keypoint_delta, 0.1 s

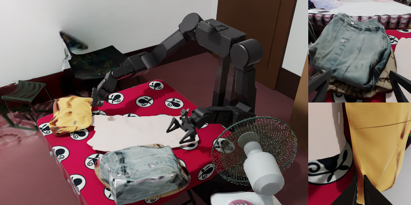R -351 1156 1665, -61 79 -3, -79 -61 -6, 9. L 97 1080 1297, -78 33 -53, -56 2 83, 99. Camera 1230, 0 56 83, 100 0 0

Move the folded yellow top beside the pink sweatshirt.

R499495501491493497505504499
